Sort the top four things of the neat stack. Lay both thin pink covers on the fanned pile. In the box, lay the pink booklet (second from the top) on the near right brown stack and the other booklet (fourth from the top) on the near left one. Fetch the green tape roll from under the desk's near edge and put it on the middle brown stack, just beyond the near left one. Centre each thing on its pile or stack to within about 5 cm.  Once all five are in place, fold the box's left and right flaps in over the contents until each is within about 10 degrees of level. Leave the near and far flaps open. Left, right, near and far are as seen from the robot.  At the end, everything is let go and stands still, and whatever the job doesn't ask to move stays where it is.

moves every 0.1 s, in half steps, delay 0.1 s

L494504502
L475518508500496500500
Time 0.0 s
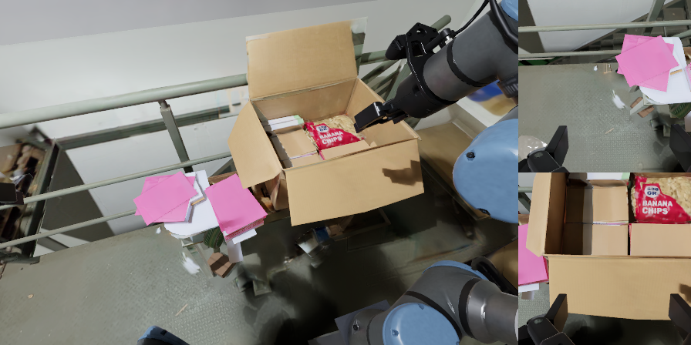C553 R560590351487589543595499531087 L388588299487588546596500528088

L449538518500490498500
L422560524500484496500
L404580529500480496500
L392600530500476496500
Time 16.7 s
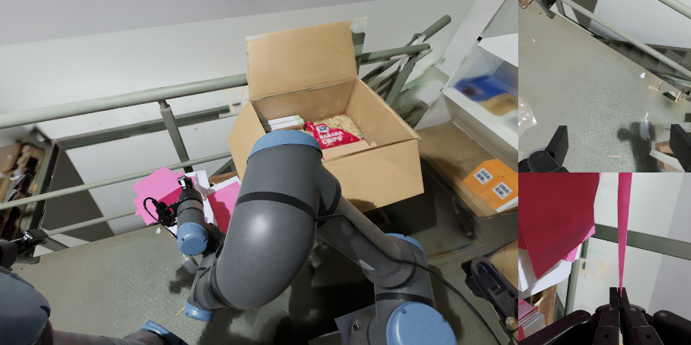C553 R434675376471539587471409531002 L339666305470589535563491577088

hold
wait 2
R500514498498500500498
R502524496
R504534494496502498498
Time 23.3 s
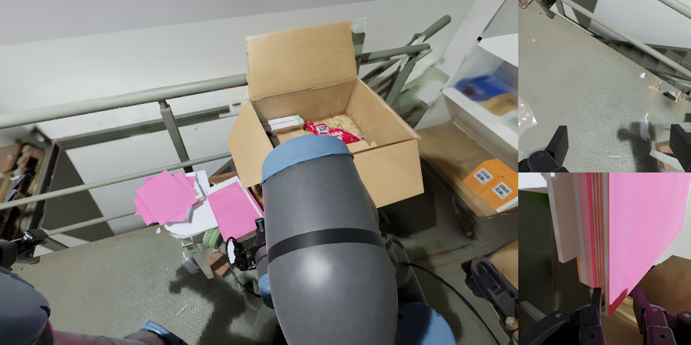C553 R499695343489555583474418551030 L339666305470589535563491577088

R500500500500500500470
R500500500500500500470
R502500500500500500470
R502500500500500500482
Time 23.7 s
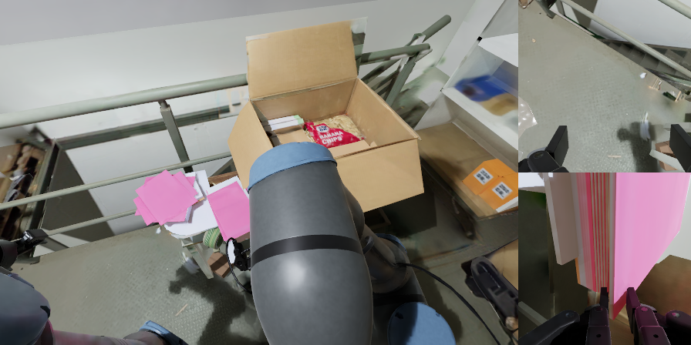C553 R499695344489555583474418551017 L339666305470589535563491577088

R500500500500500500483
R500500500500500500483
hold
hold
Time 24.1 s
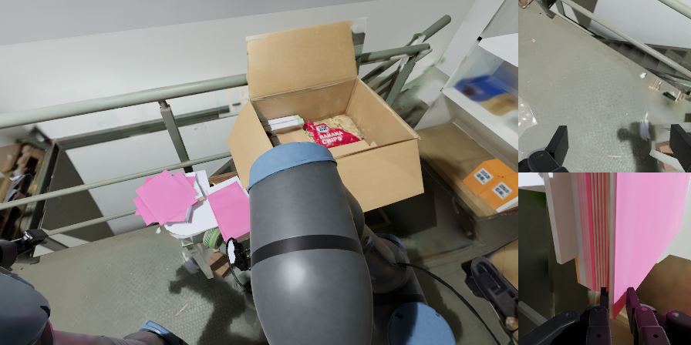C553 R499695344489555583474418551017 L339666305470589535563491577088

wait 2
R500482500
R500464500502500500490
R498432506504500502490
R493416512506500502484
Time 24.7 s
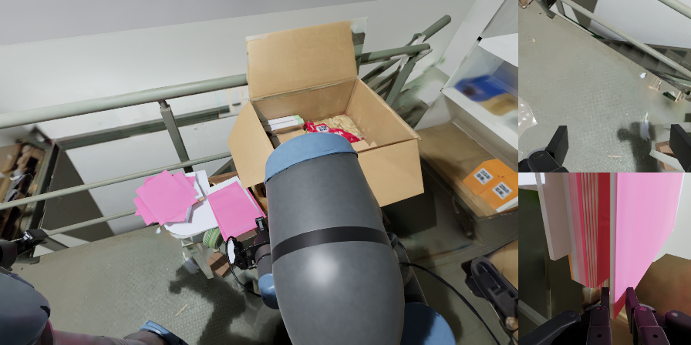C553 R499689344489554583474417550015 L339666305470589535563491577088

R488402525504500504485
R484402533504500502488
R479424519502500502490
R474448500502500500492
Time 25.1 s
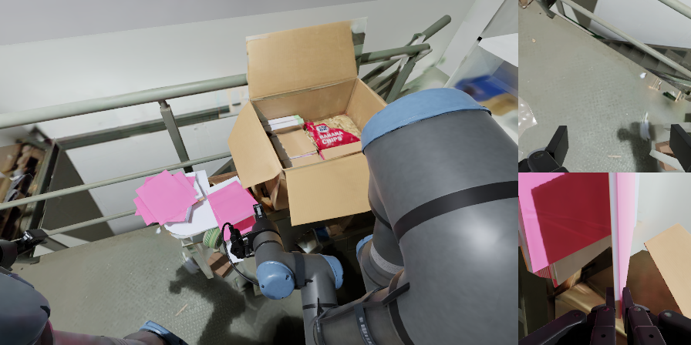C553 R496672348488552585475416548006 L339666305470589535563491577088

R473476486500500500493
R471484488500500500494
R463470481500500502495
R452448476
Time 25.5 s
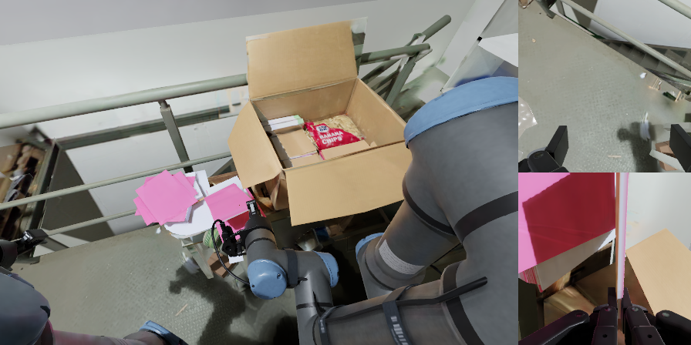C553 R492669346488552584475416548005 L339666305470589535563491577088

R467408484500504502495
R490386495500510500495
R514368507502520502495
R521370510502526502495
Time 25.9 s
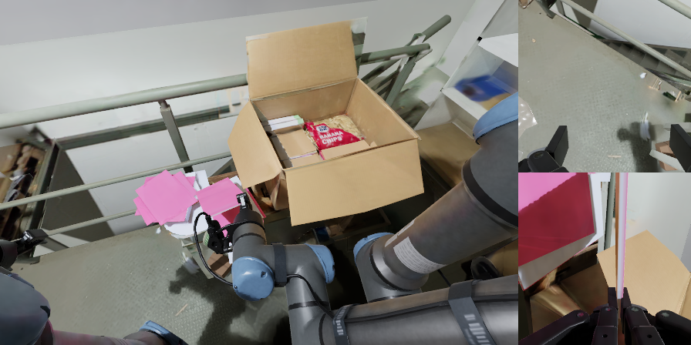C553 R488650344493552585477416550005 L339666305470589535563491577088

R531372516502530502495
R539376519500530500495
R548382526502530500495
R554384528502528500495
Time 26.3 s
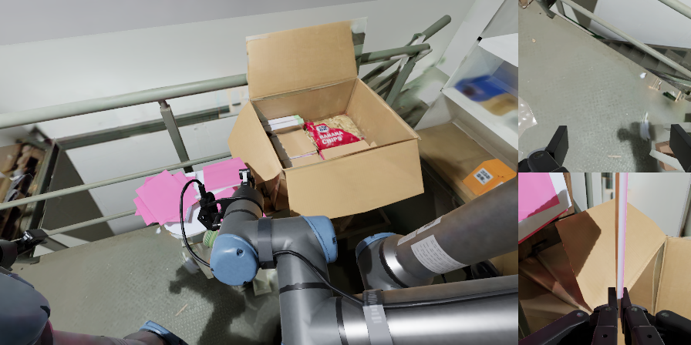C553 R495628347509552585487416552005 L339666305470589535563491577088

R562390533502530502495
R566392533500530502495
R572398535500530502495
R575398538502530500495
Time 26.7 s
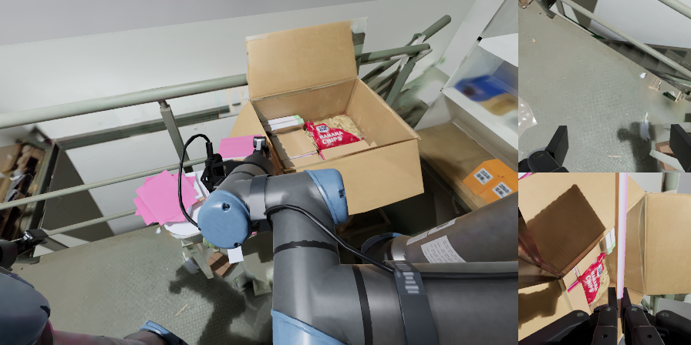C553 R507608353525551582497416553005 L339666305470589535563491577088

R579404540502530500495
R579404540502530500495
R579408542500528500495
R581408542502530500495
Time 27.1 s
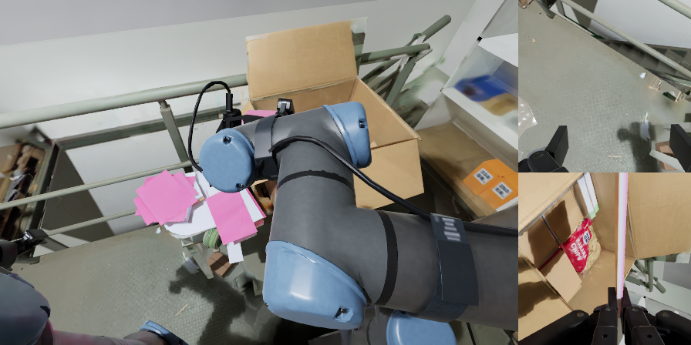C553 R521591360540550577507415552005 L339666305470589535563491577088

R583410542502530500495
R583412542502530500495
R583412542500530500495
R583412542500530500495
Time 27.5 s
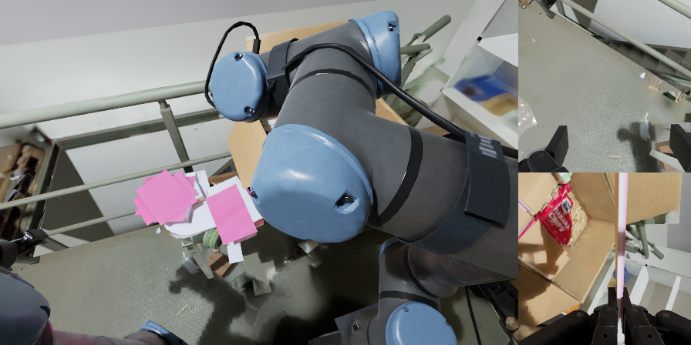C553 R537575368554550568516415550005 L339666305470589535563491577088

R552442526502520500495
R521476512502508500495
hold
hold
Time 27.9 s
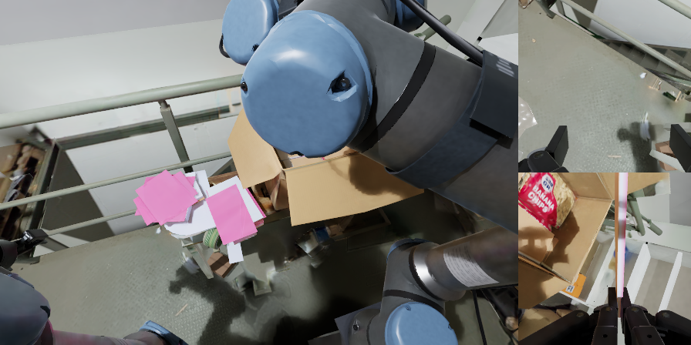C553 R543568371560550563521415548005 L339666305470589535563491577088

hold
hold
R501518510500506500495
R510570533498524502495
R529648564498550504495
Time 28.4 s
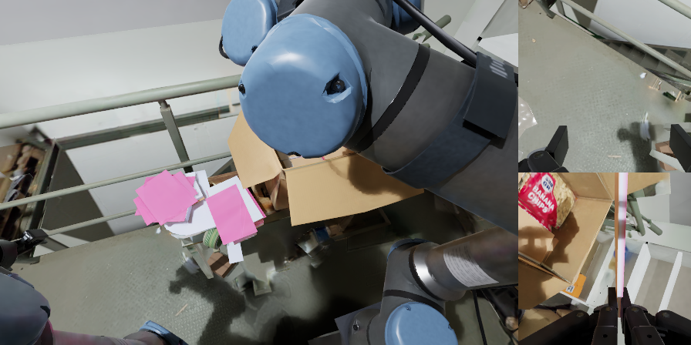C553 R544572373562550561523415547005 L339666305470589535563491577088

R560722585498572502495
R600772587500586500495
R576684554500558498495
R600688537502558498495
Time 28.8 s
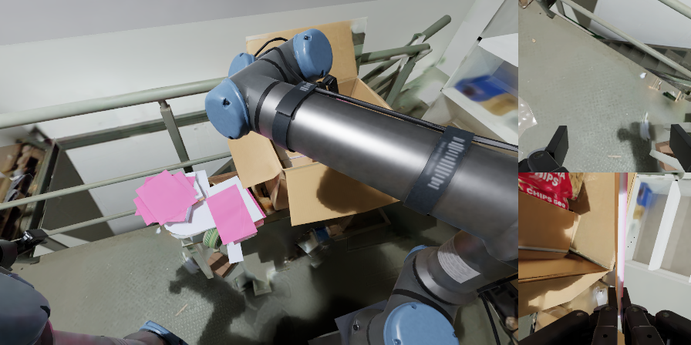C553 R558614387582551526542415532005 L339666305470589535563491577088

R617698520502560496495
R605674516502552496495
R582630498502538496495
R557586494502526498495
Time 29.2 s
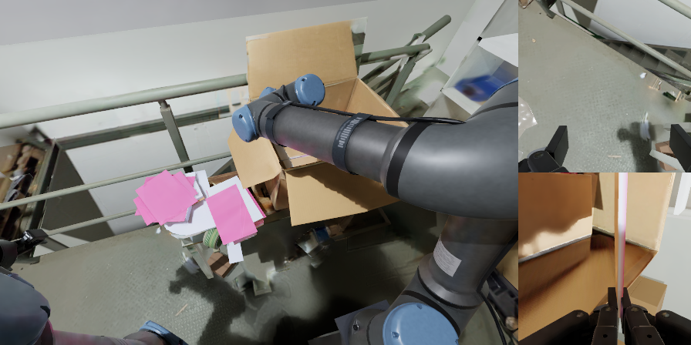C553 R573640390587549503548414518005 L339666305470589535563491577088

R551572494500522498495
R512518499
hold
hold
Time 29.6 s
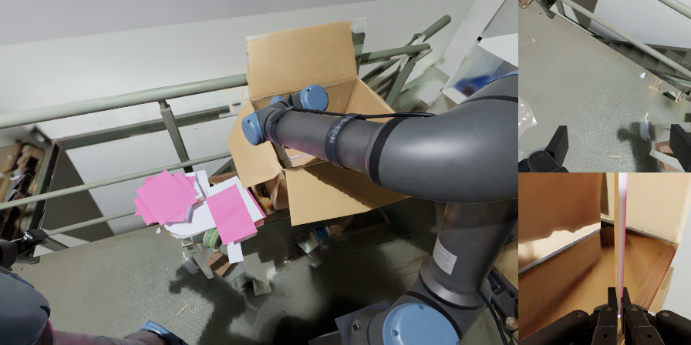C553 R580649389588548495548413513005 L339666305470589535563491577088

hold
R496514500500500502495
R494524498498500504495
R490534495498500506495
R490532495498500506495
R490534497498500506495
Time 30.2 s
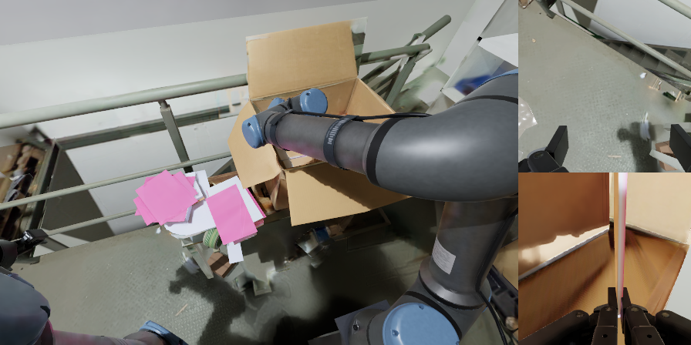C553 R578654389586551494551415514005 L339666305470589535563491577088

R490534497498500506495
R490532495
R490532495497500508494
R490532495497500510493
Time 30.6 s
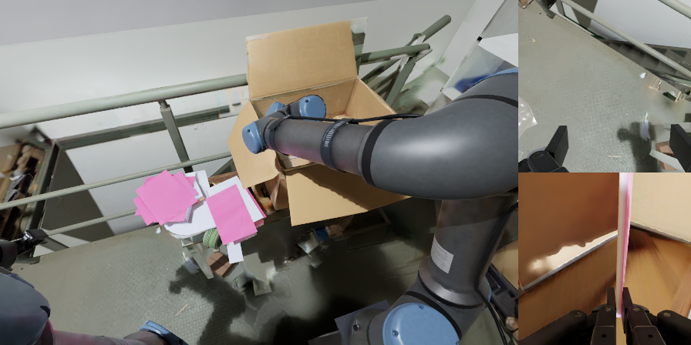C553 R576659388584553494553417515007 L339666305470589535563491577088

R490536495497500512493
R492534495497500512492
R494532496497500512491
R496532498495500510490
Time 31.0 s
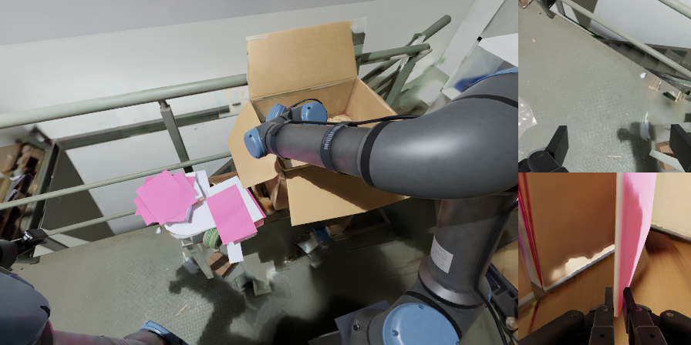C553 R575666388580560493560422516012 L339666305470589535563491577088

R496532498497502510489
R496536498495502510488
R496536496497500510490
R498526496497500508490
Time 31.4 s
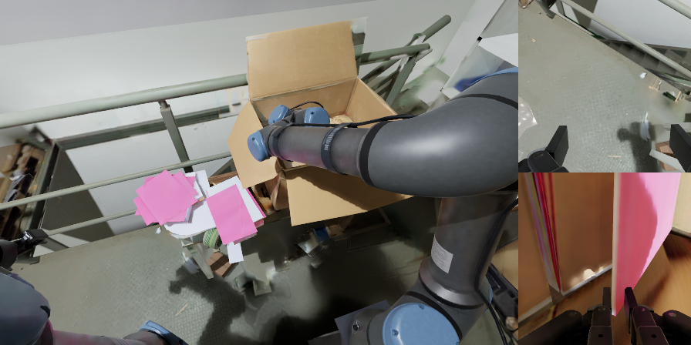C553 R574671388576564492564425518014 L339666305470589535563491577088

R500514498
hold
R494496498500500500514
R488490495500500500505
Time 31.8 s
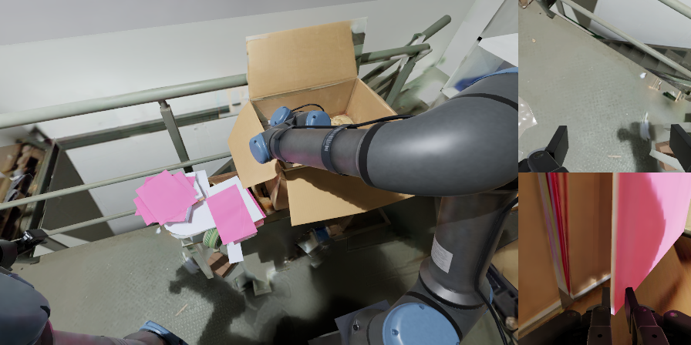C553 R574672387575565492566427518015 L339666305470589535563491577088

R478480492500500500520
R472472494500500500517
R457440491500500500519
R447412486500500500508
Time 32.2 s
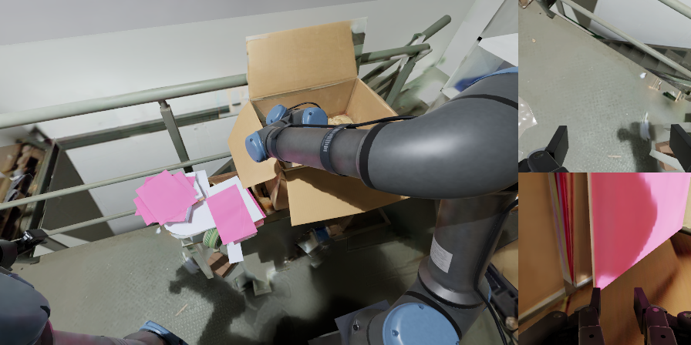C553 R568665386576565491565426518037 L339666305470589535563491577088

R441390486502500500505
R445390486
R467402492502496502500
R484414495502490502500
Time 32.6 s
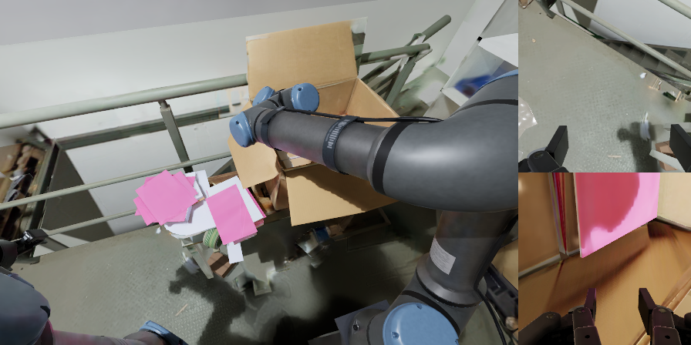C553 R559648384576565492565426518040 L339666305470589535563491577088

R498422500502476502500
R496422502504464502500
R498422500506458502500
R498424500506460502500
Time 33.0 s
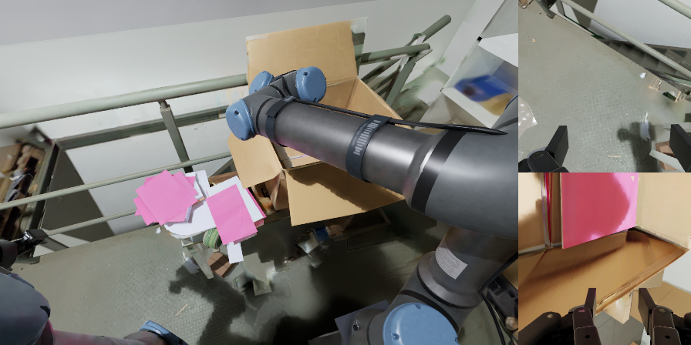C553 R559634384575566508561427529040 L339666305470589535563491577088

R494424500506460502500
R492426497504460502500
R490424493504458502500
R488424493504460502500
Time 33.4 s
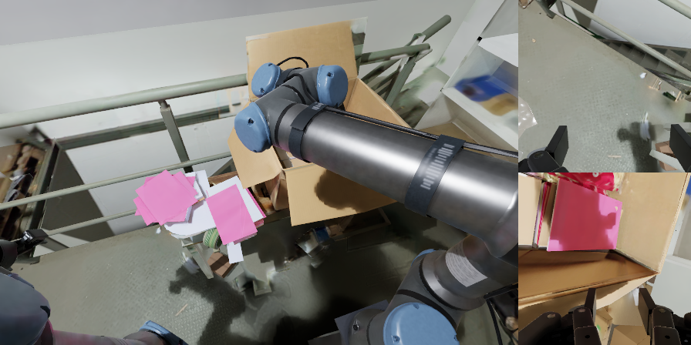C553 R558621384569566528553426542040 L339666305470589535563491577088

R485426489506458504500
R479430486506460504500
R473434480506458502500
R468436478506460502500
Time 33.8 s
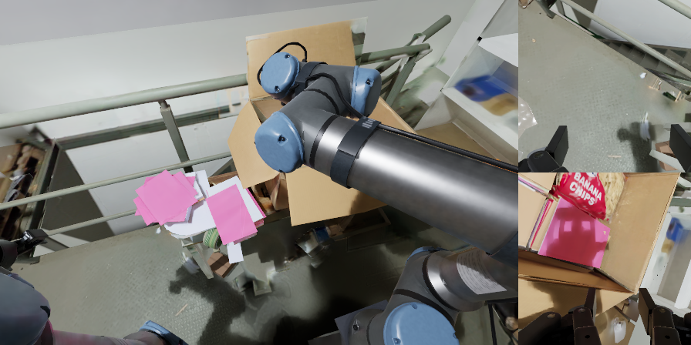C553 R554607381558566547543426552040 L339666305470589535563491577088

R462440471506460502500
R460444469504460502500
R474466478502474502500
R489486491500488500500
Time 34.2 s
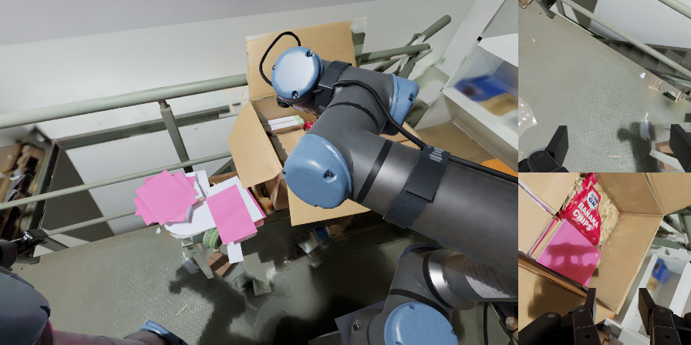C553 R547598376543566562530425559040 L339666305470589535563491577088

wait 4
R496502500
R482514503502498502500
R462528505502494502500
R441548510502490500500
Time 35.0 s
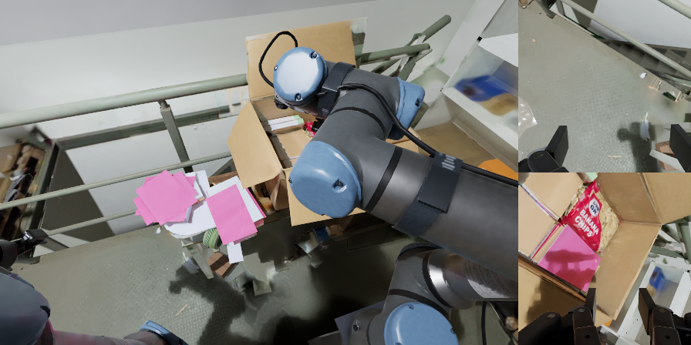C553 R544600377542566563530425559040 L339666305470589535563491577088

R423562508500486498500
R407578505502484500500
R394590500502482500500
R386604494502480500500
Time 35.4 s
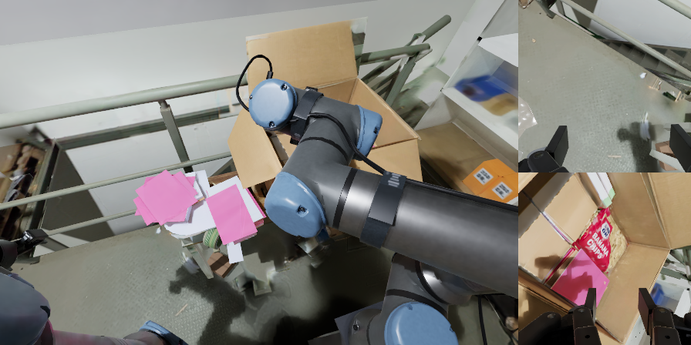C553 R528613378536565567524424560040 L339666305470589535563491577088

R381612485502478500500
R380620473502474500500
R382626463504472500500
R389630452504472500500
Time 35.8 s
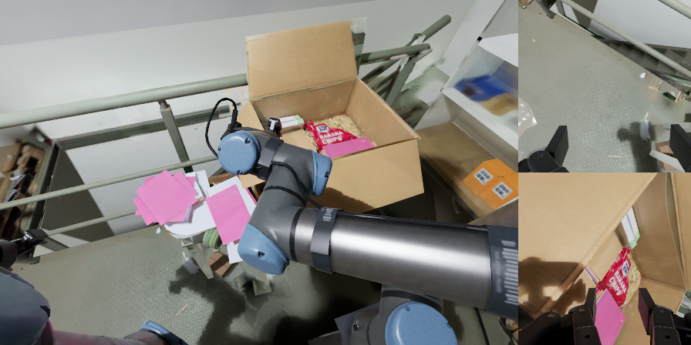C553 R506634374524564573514423562040 L339666305470589535563491577088

R398632442504472502500
R409630433502472500500
R423626426502470500500
R436620421504470500500
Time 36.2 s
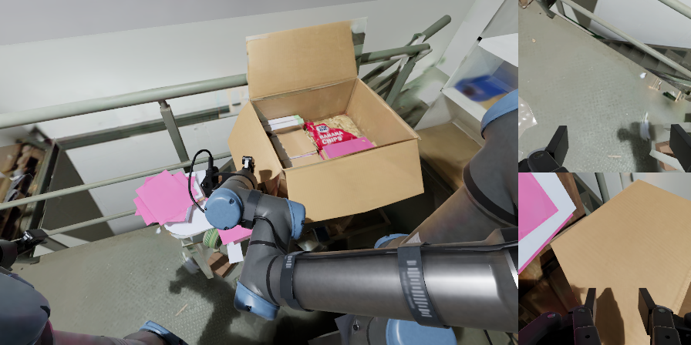C553 R489657362510563577504422563040 L339666305470589535563491577088

R450614418504470502500
R462602419504470502500
R476590420504472502500
R486578423504472500500
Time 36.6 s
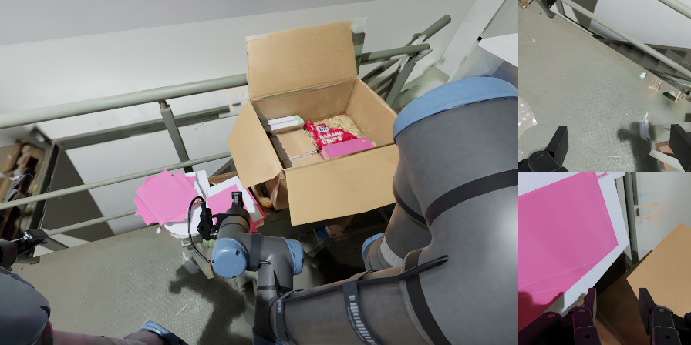C553 R480676348494561579494420560040 L339666305470589535563491577088

R493566427504474500500
R501556434502474500500
R506544440502476502500
R510534449502478502500
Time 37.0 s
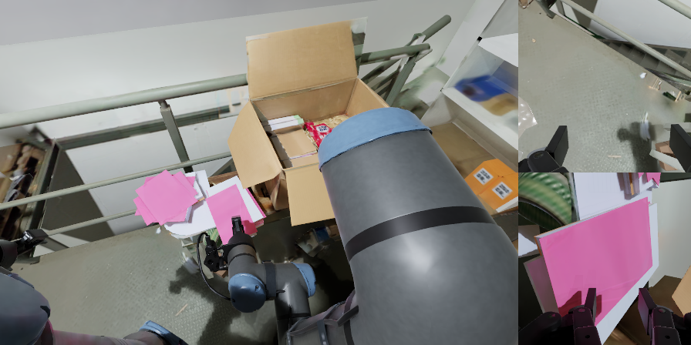C553 R480687335481559578485419557040 L339666305470589535563491577088

R511524455502480502500
R511516463502482500500
R512510469502486500500
R510508477502488500500
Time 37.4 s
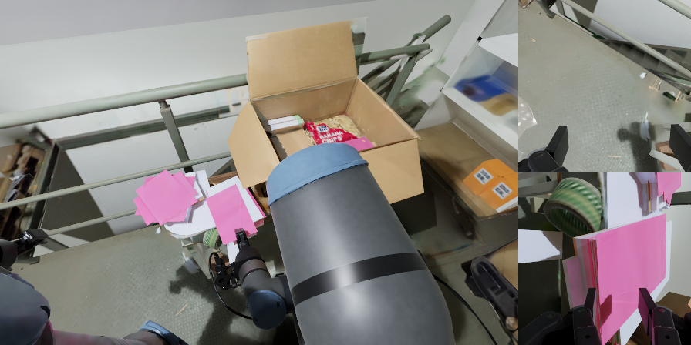C553 R482690328471558576479419554040 L339666305470589535563491577088

R507504482502492502500
R505502490
R502500496
hold
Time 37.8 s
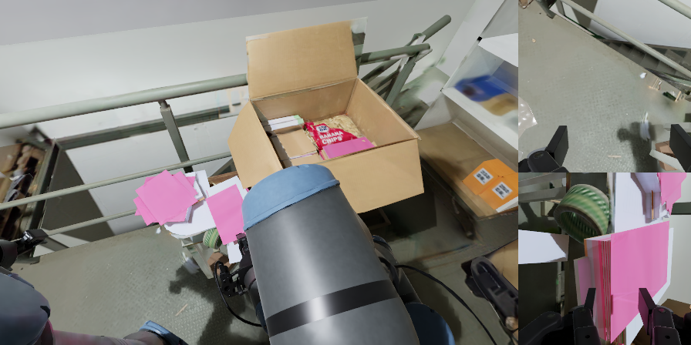C553 R482691325468557576478418553040 L339666305470589535563491577088

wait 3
R503506510
R505512520
R506518529500498498495
R506518529498498498495
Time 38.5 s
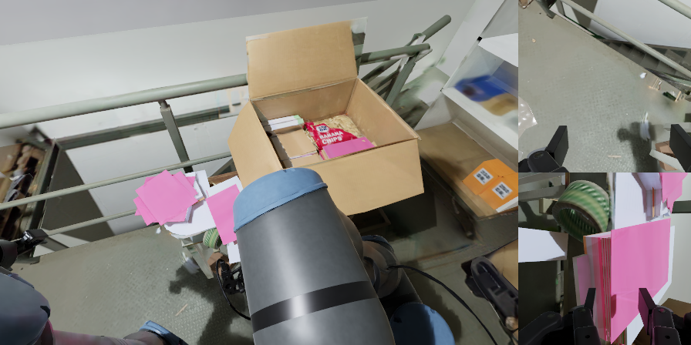C553 R483693328468557576478418552040 L339666305470589535563491577088

R506516529498500498490
R506516529500500500495
R503510516500500500495
R502506506
